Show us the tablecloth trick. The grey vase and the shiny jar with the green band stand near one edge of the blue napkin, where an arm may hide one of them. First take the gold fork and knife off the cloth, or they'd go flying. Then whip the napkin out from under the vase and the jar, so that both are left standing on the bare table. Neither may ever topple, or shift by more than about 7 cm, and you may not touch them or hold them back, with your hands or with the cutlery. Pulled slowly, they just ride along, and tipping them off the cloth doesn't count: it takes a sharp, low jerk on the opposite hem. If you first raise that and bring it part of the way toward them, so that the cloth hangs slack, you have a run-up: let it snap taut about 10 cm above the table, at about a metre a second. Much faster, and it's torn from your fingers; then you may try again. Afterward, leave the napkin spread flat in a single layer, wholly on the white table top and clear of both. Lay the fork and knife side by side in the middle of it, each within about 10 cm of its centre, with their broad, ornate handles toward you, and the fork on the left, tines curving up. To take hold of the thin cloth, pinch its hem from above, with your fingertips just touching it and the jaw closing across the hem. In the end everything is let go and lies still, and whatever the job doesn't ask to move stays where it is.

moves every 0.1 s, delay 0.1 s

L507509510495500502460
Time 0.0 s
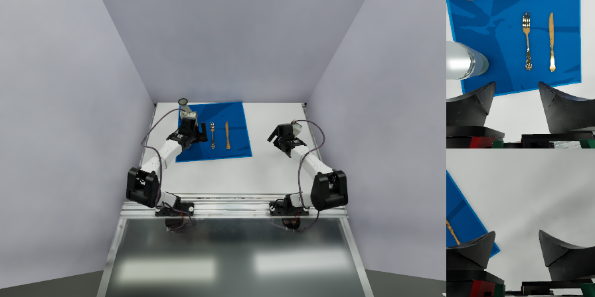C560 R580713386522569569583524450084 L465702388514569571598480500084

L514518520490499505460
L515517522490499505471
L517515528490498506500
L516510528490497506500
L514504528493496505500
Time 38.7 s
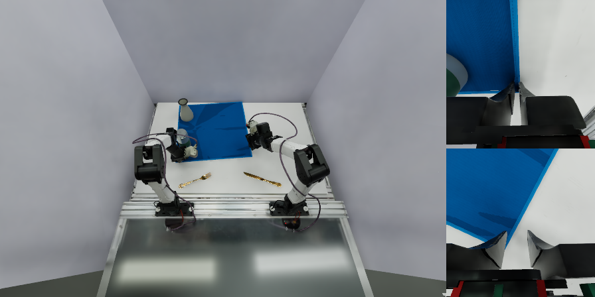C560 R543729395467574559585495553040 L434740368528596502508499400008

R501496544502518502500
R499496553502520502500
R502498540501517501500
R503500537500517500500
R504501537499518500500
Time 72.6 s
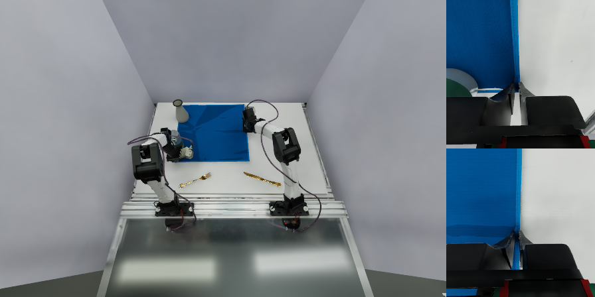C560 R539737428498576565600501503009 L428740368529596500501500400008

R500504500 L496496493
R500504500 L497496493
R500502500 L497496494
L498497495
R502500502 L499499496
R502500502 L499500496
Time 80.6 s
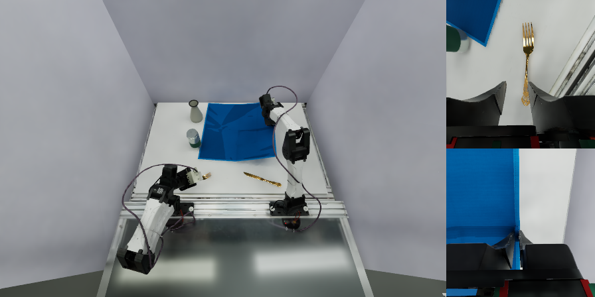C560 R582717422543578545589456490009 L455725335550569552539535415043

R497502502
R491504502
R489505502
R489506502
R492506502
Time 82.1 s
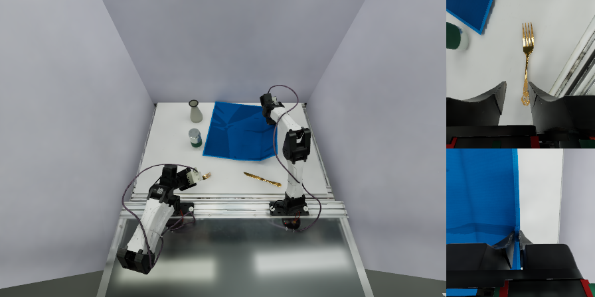C560 R584715423547575546587453487009 L455725334550569552539535415043

R500504499
R501503499
R501503499
R501502499
hold
hold
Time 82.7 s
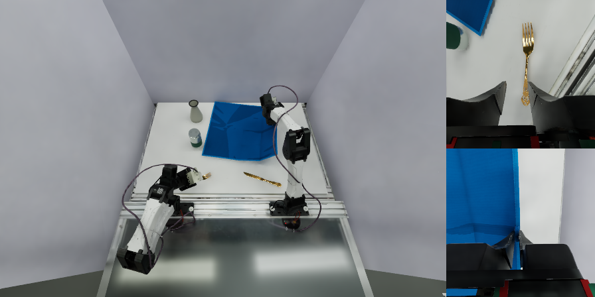C560 R584716423547576546588453487009 L455725334550569552539535415043

hold
hold
R505508499501499507493
R509515498503498515493
R513520498506498522493
R515507503511497526493
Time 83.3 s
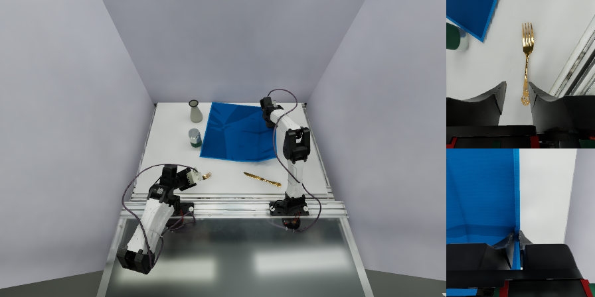C560 R585725420542580542590458490009 L455725334550569552539535415043

R509490513517497527493 L496514500497500502500
R503481520520495526493 L492529501493500504500
R499479521518495521493 L490535501492500504500
R501488517516494519493 L494529501488502504500
R503494515515494517493 L500516504488503503500
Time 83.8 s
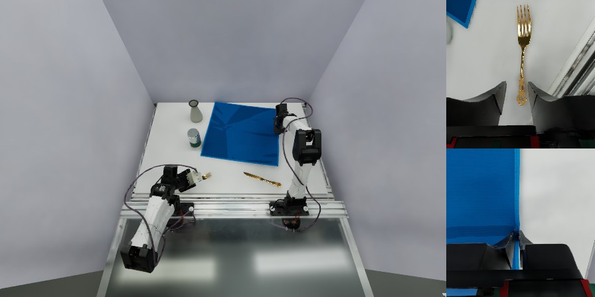C560 R591734418520586546598486486009 L452733333546576546541528413043

R507498512513495512493 L503508506488504502500
R509495513512496508493 L503503508490503501500
R510491515511496503493 L503498510493502501500
R508492511509497501493 L503498508496502501500
R510493506506494500493 L502500507496501501500
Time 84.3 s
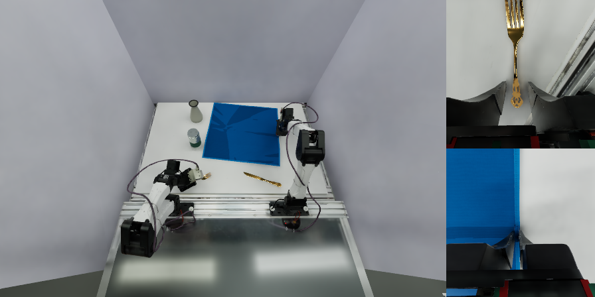C560 R593739419507584553599500487009 L452738332545584530539512408043

R512493502504492499493 L501501507496501501500
R514494500503490499493 L501502506495501501500
R512494499502492498493 L501502506496501501500
R512494497502492498493 L501503505497501501500
R513495495501492498493 L501504504496501502500
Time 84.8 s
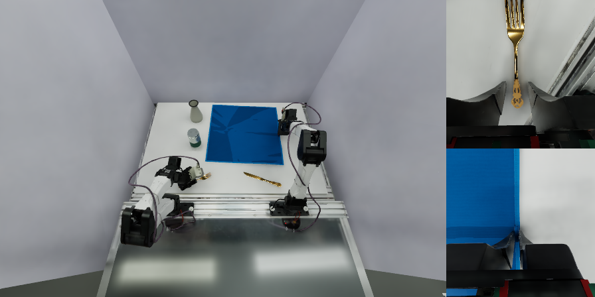C560 R595739421502582557600502494009 L452739333544587523538505408043

R514495494501491498493 L501505504495501502500
R515495493500491498493 L500506504495501502500
R513494492500493498493 L500505503497501502500
R510495492499495497493 L499505502
R508495492499497497493 L499505501
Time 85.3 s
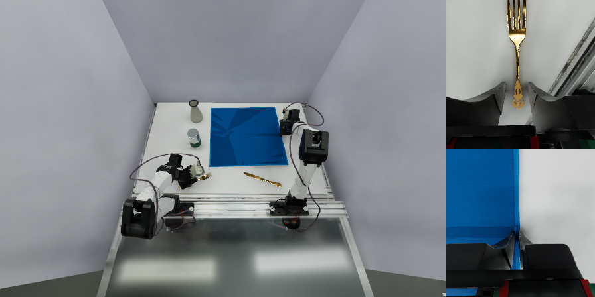C560 R597739421497581558600502502009 L452739334544588518538500408043

R507495493499498497493 L499505501
R507495493 L499505501
R507495493 L499505501
R506495493 L499505501
R505495494 L499505501
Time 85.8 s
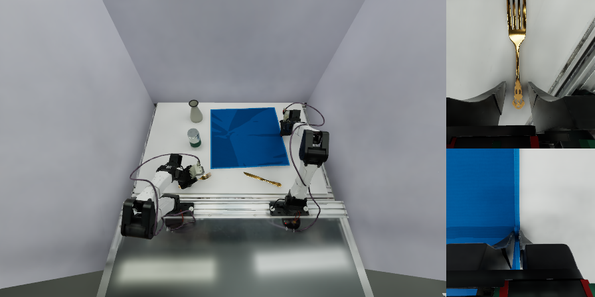C560 R598739420497581558600501504009 L452739334544588518538500408043

R502496496 L499505501
R500497499 L499505501
R499497501 L499505501
R499497502 L499505501
R499497503 L499505501
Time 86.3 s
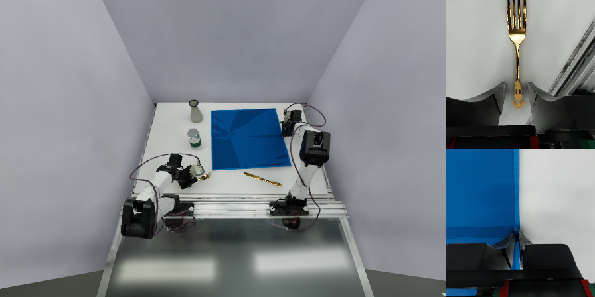C560 R599739418498582557600500504009 L452739334544588518538500408043

R499497503 L499505501
R499497503 L499505501
R500497503 L499505501
R500497503 L499505501
R501497503 L499505501
R500497503 L499505501
R501497503501500500533 L499501501499501502489
R500497503501500500533 L499498501499501502489
R500497503501500501528 L499498500499501502479
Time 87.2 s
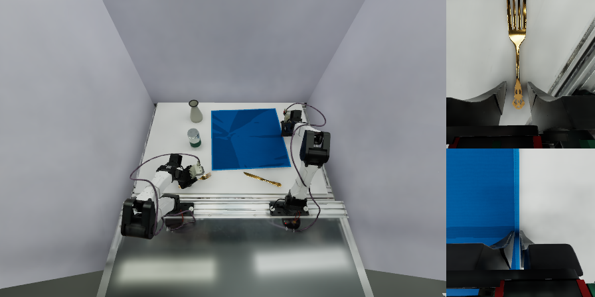C560 R600739418498583556600499504039 L452739334544588518538500408034

R499497503 L499498500499501502486
R499497503 L499498500499501502490
R499497503 L499499500
R499497503 L498498500
R499497503 L498498500
R499489503 L498498501500501502480
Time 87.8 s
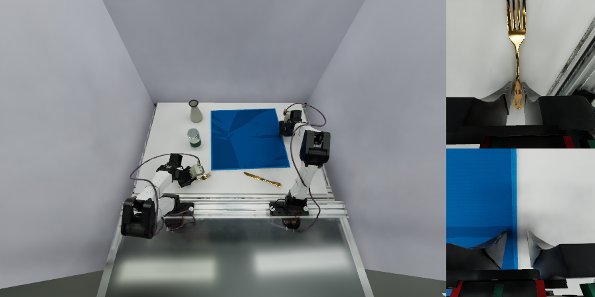C560 R600739418498583556600499504040 L452739334544588518538500408020

R500481502 L499498501500501502480
R497468495501499500500 L499498501500500502488
R495458488502498500500 L499499501500500501489
R493456483502497500500 L499500501500499501489
R488469473501491499500 L499501500500499500489
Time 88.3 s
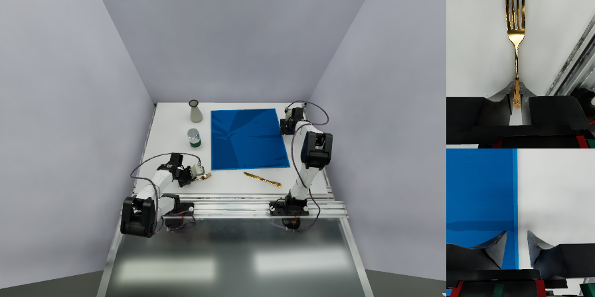C560 R599730416498582557600499504040 L452739334543589516537499407011

R481488463498485498500
R478507458495483497500
R474516454493480497500
R471515456494479496500
R471513457496479497500
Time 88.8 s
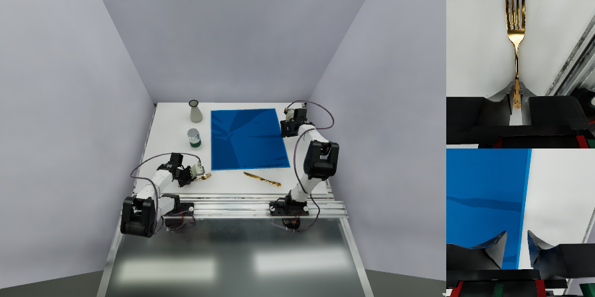C560 R595722405493581558599496517040 L452739334543589516537499407011

R471509456497478496500
R471509456498478496500
R473510457497478496500
R473512456496478497500
R473513456496478497500
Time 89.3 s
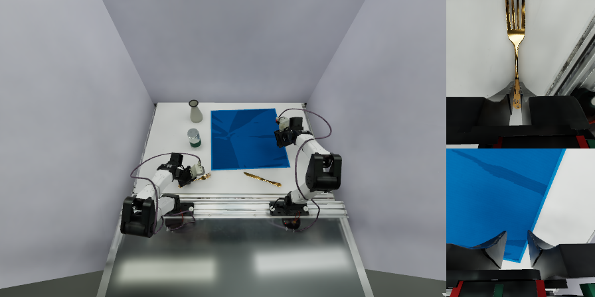C560 R586722390485582555592491539040 L452739334543589516537499407011

R474515455495479497500
R472514453495478496500
R473514453495478496500
R474514453495479496500
R475515452494479496500
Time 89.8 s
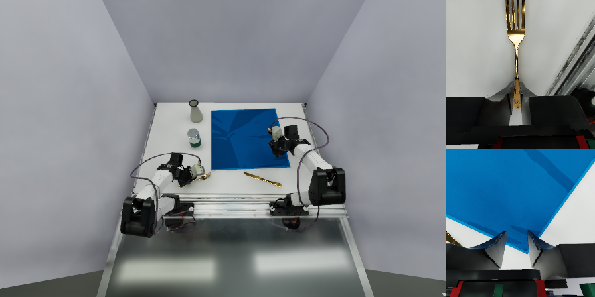C560 R576722375477583550580487559040 L452739334543589517537500407011

R475516451494479496500
R477516452494480496500
R477517450493480496500
R479516451493481495500
R481517453493482495500
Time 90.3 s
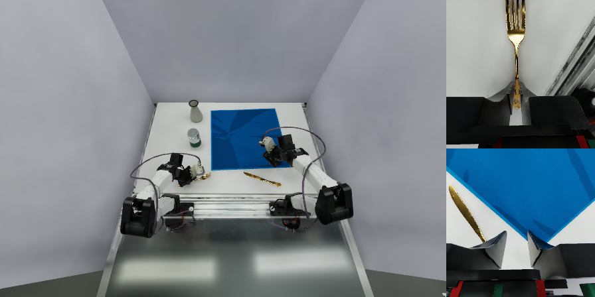C560 R567722360469584544563484576040 L452739334543589517537500407011

R488517463493486495500
R493517468493489495500
R496517472494491494500
R495517472494491494500
R497516474495492494500
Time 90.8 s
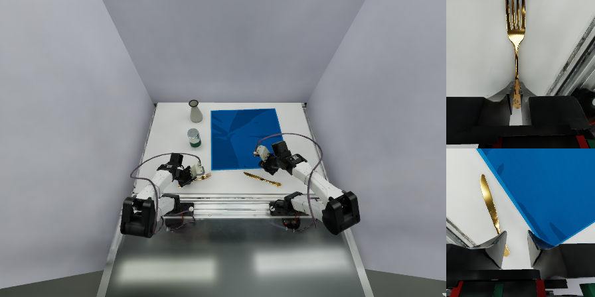C560 R560723349463586536549485586040 L452739334543589517537500407011

R499515479495494494500
R501516482495496494500
R501516483495496495500
R501516483495497495500
R501515483495497495500
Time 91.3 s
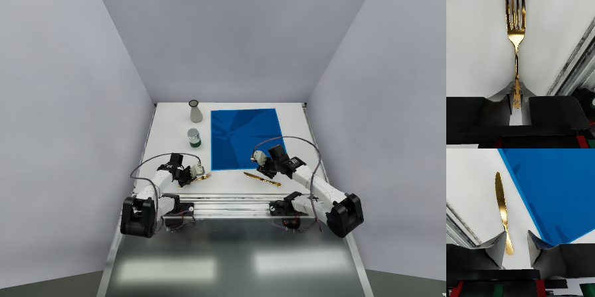C560 R557723344462586533541483590040 L452739334543589517537500407011

R501514484495497495500
R503515487495499495500
R505515489495500495500
R506515491495501496500
R506515492495501496500
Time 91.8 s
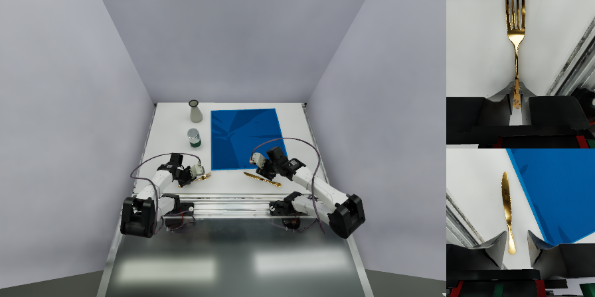C560 R556723342462587532538483591040 L452739334543589517537500407011

R506514492495500496500
R505514492495500496500
R505513493495500496500
R503510495496500497500
R502506497498500498500
